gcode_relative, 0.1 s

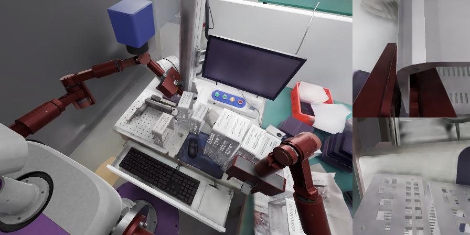R 321 -418 126, -1 2 -100, 7 100 2, 92. L 651 -25 136, 8 -74 -66, -99 -15 5, 3. Camera 75 -249 789, 52 25 -81, 44 -90 0

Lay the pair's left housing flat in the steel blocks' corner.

T2 G91 G1 X-1.0 Y6.0 Z0.5 A-0.6 B0.6 C1.6 S0.0
